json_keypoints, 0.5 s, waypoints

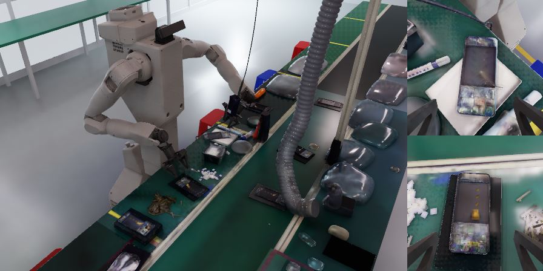R 320 -206 97, 65 -5 -76, -8 -100 0, 89. L 291 319 111, -42 -47 -78, -74 67 -1, 89. Camera 1213 -1355 1318, -45 69 -56, 84 55 0
{"right": {"points": [241.8, -199.5, 187.9, 324.6, -151.1, 97.4, 315.9, -260.2, 97.2]}, "left": {"points": [341.3, 376.3, 204.2, 250.9, 356.1, 110.3, 331.9, 282.7, 111.8]}}

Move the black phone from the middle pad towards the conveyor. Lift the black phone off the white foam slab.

{"right": {"points": [241.2, -199.2, 188.3, 323.1, -150.3, 97.2, 314.5, -259.4, 96.6]}, "left": {"points": [335.0, 368.9, 204.7, 243.9, 360.1, 109.7, 317.5, 279.4, 109.4]}}
